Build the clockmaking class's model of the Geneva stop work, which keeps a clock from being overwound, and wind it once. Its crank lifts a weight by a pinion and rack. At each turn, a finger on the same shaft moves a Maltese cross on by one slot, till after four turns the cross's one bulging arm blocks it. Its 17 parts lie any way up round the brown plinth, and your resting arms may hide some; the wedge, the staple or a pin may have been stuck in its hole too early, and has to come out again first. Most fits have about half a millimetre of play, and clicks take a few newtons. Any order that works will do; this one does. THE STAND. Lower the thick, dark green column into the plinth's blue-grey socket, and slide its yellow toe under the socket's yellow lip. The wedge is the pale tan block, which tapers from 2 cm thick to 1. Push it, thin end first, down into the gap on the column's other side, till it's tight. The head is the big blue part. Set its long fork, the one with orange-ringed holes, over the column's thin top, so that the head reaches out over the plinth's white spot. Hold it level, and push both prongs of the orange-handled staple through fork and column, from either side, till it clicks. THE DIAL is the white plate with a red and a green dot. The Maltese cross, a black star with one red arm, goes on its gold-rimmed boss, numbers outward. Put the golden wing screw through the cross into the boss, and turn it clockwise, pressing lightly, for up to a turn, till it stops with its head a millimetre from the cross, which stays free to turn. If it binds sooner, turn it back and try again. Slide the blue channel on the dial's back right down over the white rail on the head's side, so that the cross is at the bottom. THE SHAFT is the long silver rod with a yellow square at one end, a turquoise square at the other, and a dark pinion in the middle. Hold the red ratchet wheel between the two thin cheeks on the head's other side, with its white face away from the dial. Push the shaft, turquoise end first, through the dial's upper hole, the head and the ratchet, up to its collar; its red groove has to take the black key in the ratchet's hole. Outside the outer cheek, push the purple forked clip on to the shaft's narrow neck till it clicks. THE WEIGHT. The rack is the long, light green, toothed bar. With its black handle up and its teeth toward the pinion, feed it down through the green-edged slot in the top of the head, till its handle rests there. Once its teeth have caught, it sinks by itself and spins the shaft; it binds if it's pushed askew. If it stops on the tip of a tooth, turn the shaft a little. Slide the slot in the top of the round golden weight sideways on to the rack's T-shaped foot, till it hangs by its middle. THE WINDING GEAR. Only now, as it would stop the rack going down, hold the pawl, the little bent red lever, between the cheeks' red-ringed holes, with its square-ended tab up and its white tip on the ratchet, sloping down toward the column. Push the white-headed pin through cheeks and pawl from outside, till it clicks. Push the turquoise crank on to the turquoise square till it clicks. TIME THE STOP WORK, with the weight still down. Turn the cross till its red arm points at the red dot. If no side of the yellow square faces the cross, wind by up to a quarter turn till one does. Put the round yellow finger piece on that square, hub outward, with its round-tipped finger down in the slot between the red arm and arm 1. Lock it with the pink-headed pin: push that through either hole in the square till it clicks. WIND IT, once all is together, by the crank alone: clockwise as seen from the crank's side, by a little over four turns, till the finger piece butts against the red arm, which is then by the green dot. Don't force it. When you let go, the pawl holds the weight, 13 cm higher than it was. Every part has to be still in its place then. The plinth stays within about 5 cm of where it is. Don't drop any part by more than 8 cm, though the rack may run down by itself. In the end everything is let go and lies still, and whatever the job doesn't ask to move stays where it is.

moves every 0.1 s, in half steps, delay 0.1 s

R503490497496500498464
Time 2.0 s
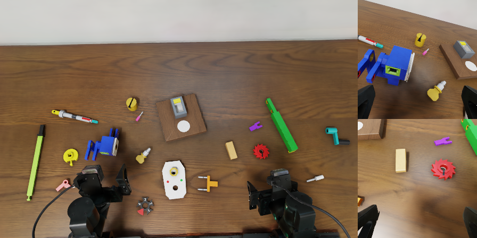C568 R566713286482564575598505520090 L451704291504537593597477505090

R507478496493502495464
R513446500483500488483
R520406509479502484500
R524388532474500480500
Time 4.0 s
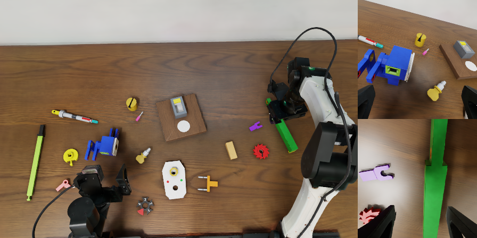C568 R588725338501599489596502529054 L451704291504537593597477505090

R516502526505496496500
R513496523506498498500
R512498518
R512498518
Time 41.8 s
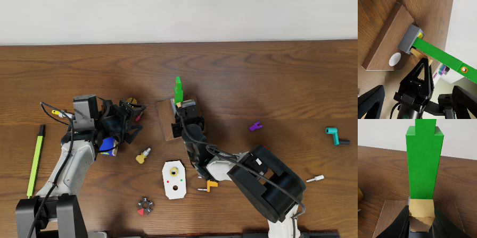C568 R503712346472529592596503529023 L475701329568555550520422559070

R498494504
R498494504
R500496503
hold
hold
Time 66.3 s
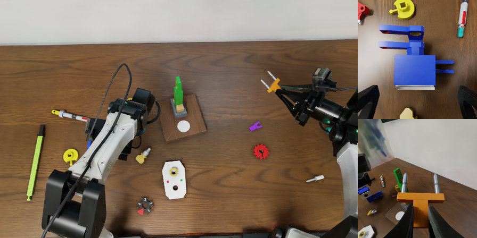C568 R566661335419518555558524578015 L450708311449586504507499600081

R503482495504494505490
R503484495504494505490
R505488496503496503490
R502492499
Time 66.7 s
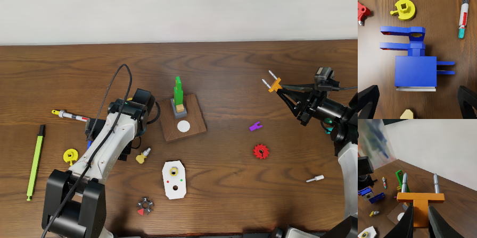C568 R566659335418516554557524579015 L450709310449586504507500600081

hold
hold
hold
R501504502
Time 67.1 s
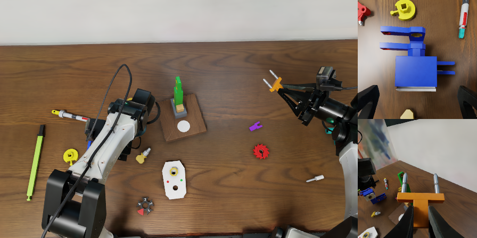C568 R566658334417515553555524580015 L450709310449586504507500600081

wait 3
L500504500
L497510500497500500500
L494512499
L493514498
L493514501
L490514500
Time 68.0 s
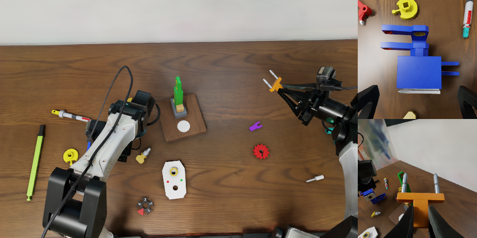C568 R566658334417515553555524580015 L449711309448585502506501600081

L488512502
L488512502499502498500
L490512503
L490512503
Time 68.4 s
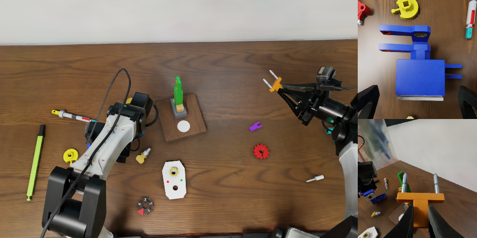C568 R566658334417515553555524580015 L448713309448586502506501600081

L490512503
L488514502
L490514500
L490514500
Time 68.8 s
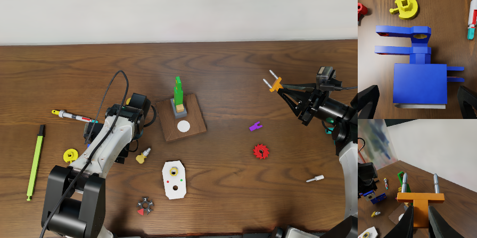C568 R566658334417515553555524580015 L447715309449586502507501600081

L490514503
L490514503
L490514503
L488512502
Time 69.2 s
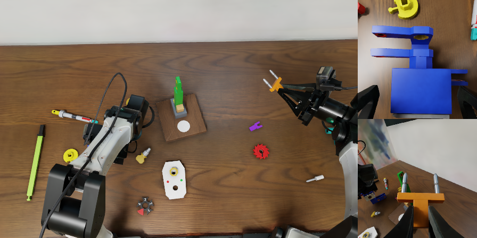C568 R566658335417515554556524579015 L446718309449586502507501600081

L491508502
L494504502
L495502504
L495500504
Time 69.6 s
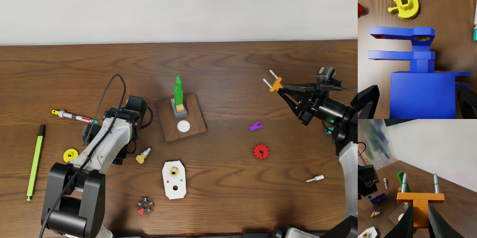C568 R566658335417515554556524579015 L445719309449586502507502600081

L497500503
hold
hold
hold
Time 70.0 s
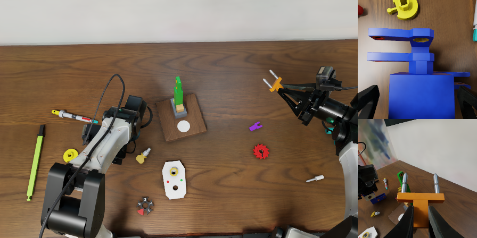C568 R566658335417515554556524579015 L445719309449586502507502600081

L500500503
L499500506
L499500506
L501498504
L502496506
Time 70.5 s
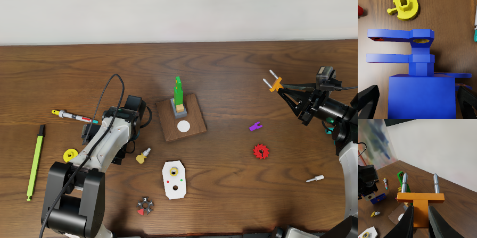C568 R566658335417515554556524579015 L444719309449586502507503600081

L502496506
L502496506
L502496506
L502496506
L502496506
L502496506
L502496506
L501498504
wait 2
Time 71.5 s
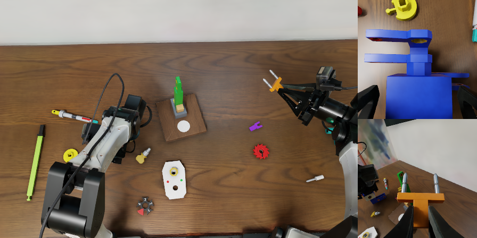C568 R566658335417515554556524579015 L444719310449586502507502600081

hold
L500500500502500499460
L500500500502500499460
L500500500500500500460
L500500497500500500460
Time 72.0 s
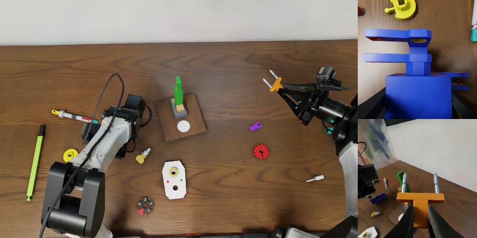C568 R566658335417515554556524579015 L444719310449586503507501600052

L499498498500500500460
L499498498500500500460
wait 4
R495502507507496496490
R490504513514492491490 L499496498
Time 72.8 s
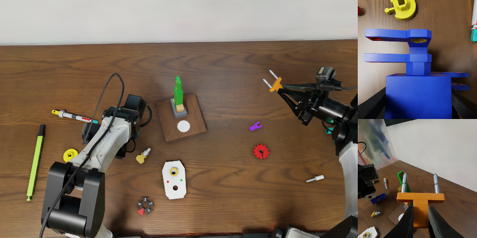C568 R566658335417515554556524580015 L444719310449586503507501600052

R480510529530486483490 L499492498
R475512542549482475490 L500488500
R461510550564478468490 L501478502
R455514552570476466490 L501470502
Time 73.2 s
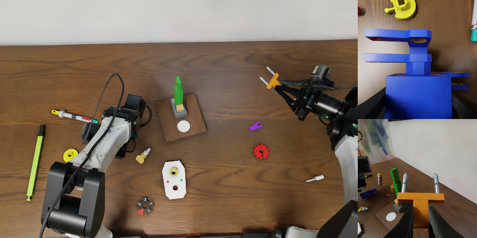C568 R564662341415513552552501585015 L445719310449586502507502600052

R451518551572476465490 L501458504
R449516552577476465490 L499446508506500501490
R445512550583476466490 L499428511508500501490
R441514548583476466490 L497418513510500502490
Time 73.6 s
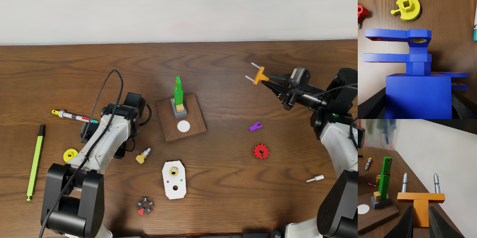C568 R557668349412510545539462584015 L445714309450587499507505600052

R436520542580478468490 L509410511510518502490
R432520540586478469490 L519410508510536502490
R428524535585480472490 L531420503508558504490
R427528534585480474490 L541430503506574508490
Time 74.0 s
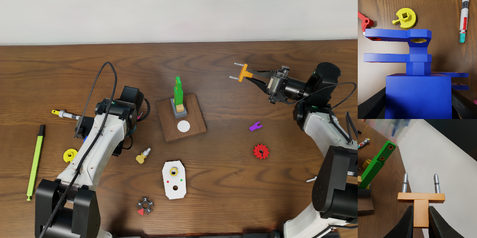C568 R547675355408507538521426564015 L447702309452587508519501598052

R422532528585482477490 L543446499503582513490
R418534526586482479490 L539462494500586518490
R412534515583484481490 L536470494499586524490
R409532512580486484490 L536472496500586528490
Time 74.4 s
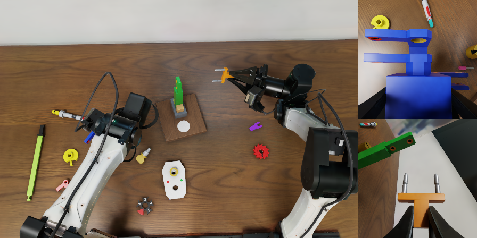C568 R537682357405503530508406534015 L454696310458586529553497585052

R421520508562490488490 L537470501503586532490
R434508505545496492490 L538470502502584534490
R459492507530500496490 L539468504505582537490
R478488511522502498490 L542468507507582541490
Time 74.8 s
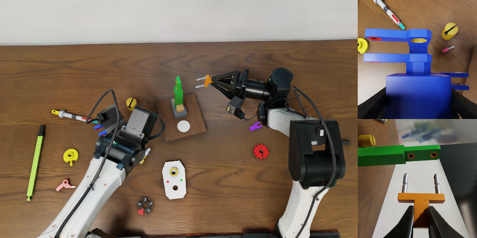C568 R525688355403501524500400506015 L462691311468580551587503550052

R487490513513502500490 L542464510510580544490
R489492512510502500490 L543462511512578547490
R488492510507502499490 L545456514516576549490
R488492510506500501490 L548454518519574552490
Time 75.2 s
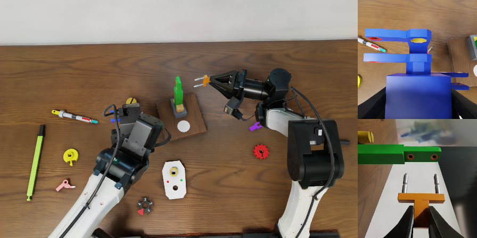C568 R525687356403501525500400503015 L469687314479572566598514517052

R489492509 L549448519522570555490
R492494506 L551444521523568556490
R497496503 L552436522525564559490
L554432525529562561490
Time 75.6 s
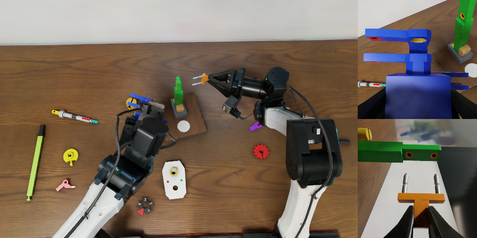C568 R523687357403500525500400501015 L477678320491558581592536485052

L557426526533560563490
L557424526535556565490
L560424526536552566490
L564422528537550568490
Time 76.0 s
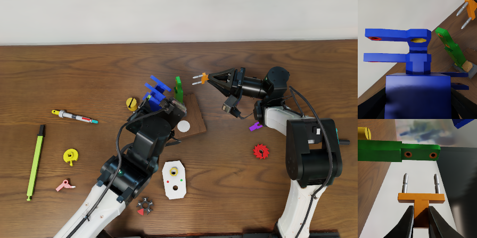C568 R523686357403500525500400500015 L485666326502541591571563470052

L567424531541544570490
L569422531544542570490
L569426531547536570490
L568432530548530572490
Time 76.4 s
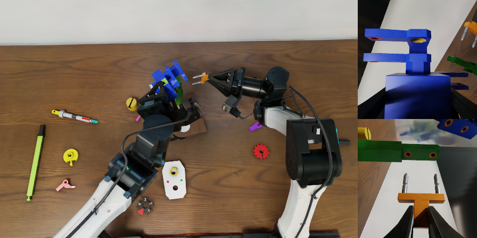C568 R523686357403500525500400501015 L493655332511521597541588476052

L561468525544524567490
L555502520541520562490
L538538505525514547490
L527566496508510535490
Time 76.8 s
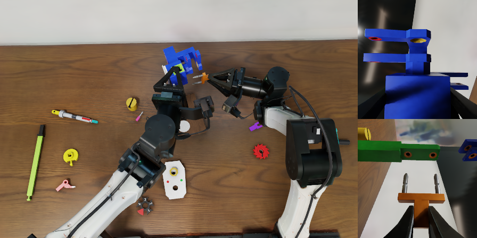C568 R523686357403500525500400501015 L500648338517499599512599499052

L521546494501508520490
L519514492504508507490
L519496492504508502490
L518496490503508497490
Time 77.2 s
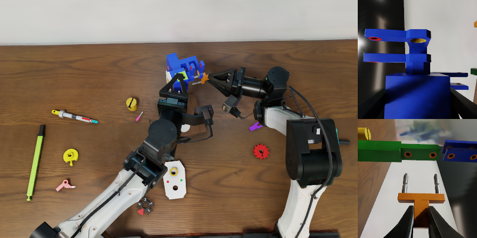C568 R523686357403500525500400501015 L501656338518500598500600500052

L516500492502506499490
L516500492502506499490
L515498493502506499490
L509498495
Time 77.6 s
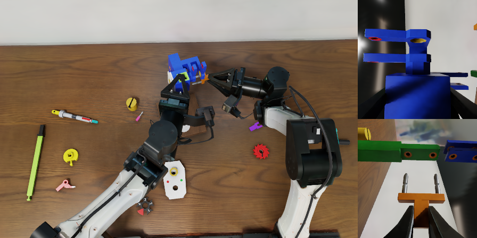C568 R523686357403500525500400501015 L502655337520500598499600500052

L506500498
hold
hold
hold
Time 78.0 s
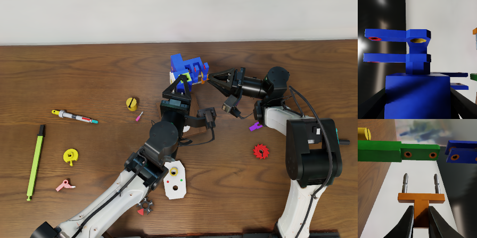C568 R523686357403500525500400501015 L504655337521499598500600501052

hold
L500504500
L503508500502502499490
L500510503
L497516505
L495516507
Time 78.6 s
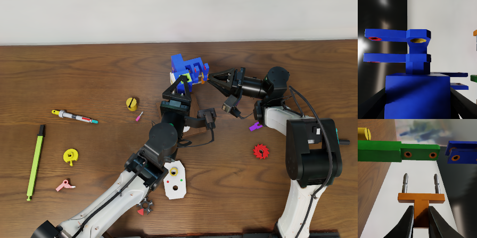C568 R523686357403500525500400501015 L504656337522498597501600502052

L495516507
L494512505
L494508505
L494504505
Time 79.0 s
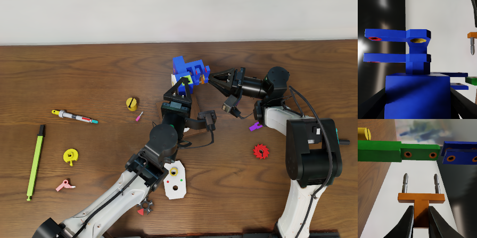C568 R523686357403500525500400501015 L504658337524498597500600502052

L494502505
L492502506
L492502506
L494502505
L494500505
L494498502
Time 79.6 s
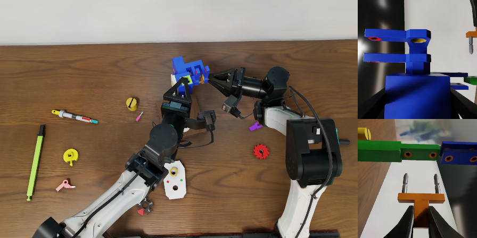C568 R523686357403500525500400501015 L504658337523499597500600501052

L497498503
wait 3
L503500497
L505502496500502500490
L506504495
L508508494500504500490
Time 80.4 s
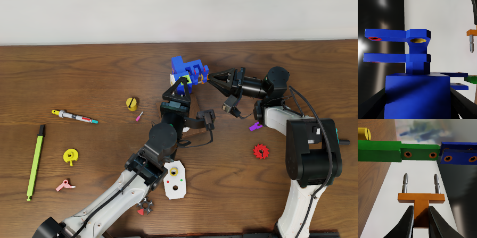C568 R523686357403500525500400501015 L504658337523498597500600502052

L508508494
L506510495
L506508495
L506506495
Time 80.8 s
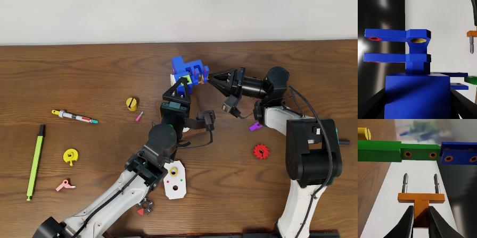C568 R523686357403500525500400501015 L504658337524498597501600502052

L505506496
L505504496
L503502497
hold
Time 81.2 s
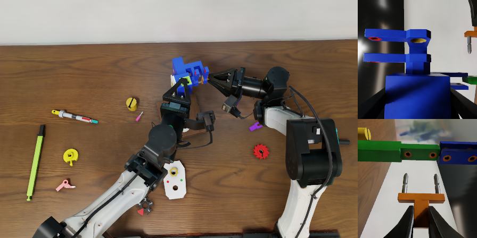C568 R523686357403500525500400501015 L504659337524499597500600501052

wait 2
L502502499
L502506499
L503508500
L503510500
L500510503
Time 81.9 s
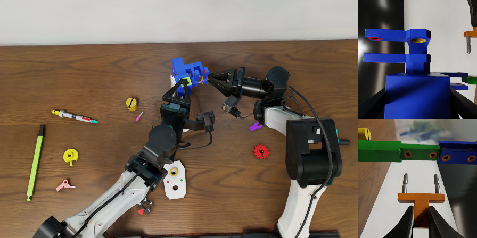C568 R523686357403500525500400501015 L504660337524498597500600502052

L497510503
L497510503
L500510503
L500508503
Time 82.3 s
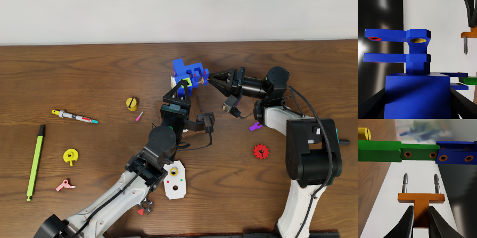C568 R523686357403500525500400501015 L504661337525498597500600502052

L500506503
L498504501
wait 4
L498506501
L498512501
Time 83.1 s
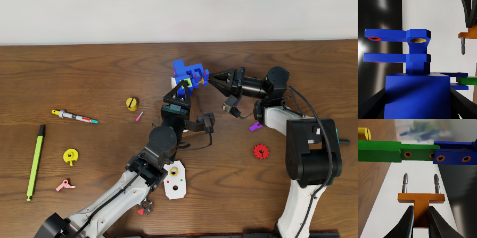C568 R523686357403500525500400501015 L504662337525498597500600502052

L500516500
L500518500
L498516501
L498516501
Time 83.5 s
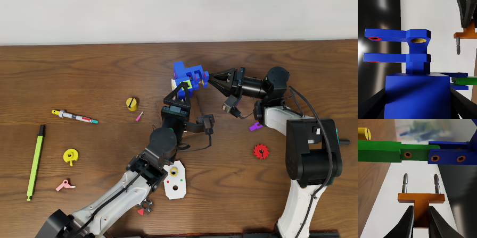C568 R523686357403500525500400501015 L504664337525498597500600502052

L500516500
L500516500
L503516500497500503490
L504522499
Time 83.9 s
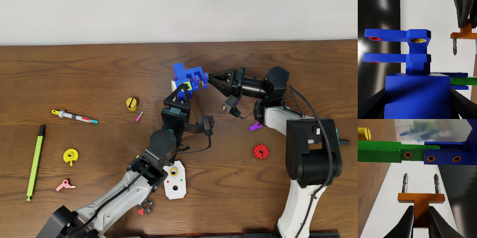C568 R523686357403500525500400501015 L504665337525497597501600502052

L504520499
L503520500
L503520500
L501520502
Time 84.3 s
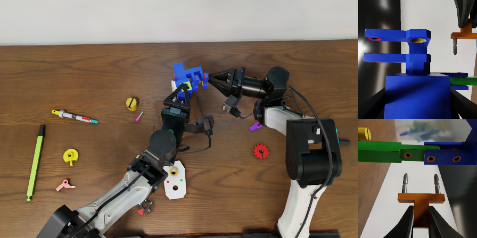C568 R523686357403500525500400501015 L504665337525497597501600503052

L501520502
L500520500
L502518499
L502516499
hold
L500492497
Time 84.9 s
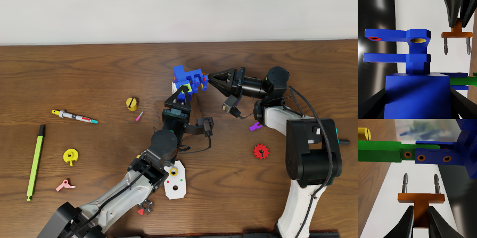C568 R523686357403500525500400501015 L504669337525500597499600500052

L502492499
L502492499
L502492499
L502492499
L502492499
L500492500
L500492500
L500492500
L497496500
L494502502
L494508502
L496514501
L497520503
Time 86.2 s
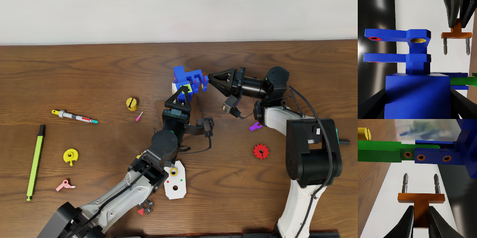C568 R523686357403500525500400501015 L505669337525499597500600501052

L495528504
L495532504
L497536503
L498540504
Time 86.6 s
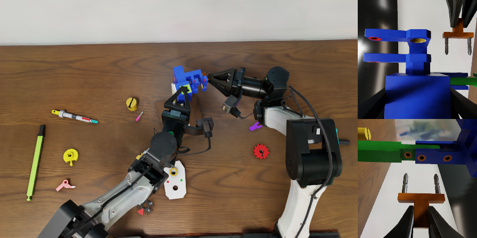C568 R523686357403500525500400501015 L504669337524497597501600503052

L498544504495500504490
L498544504494500505490
L498542504493500504490
L498540504493500504490
